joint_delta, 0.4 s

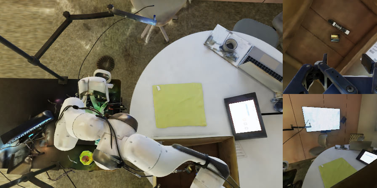R joints -6 39 -23 -73 18 109 108, 690 -254 301, 2 3 -100, 67 -74 -1, 68. Camera 353 -4 1370, -1 18 -98, 100 6 0

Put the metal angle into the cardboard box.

R511496490488484505518501
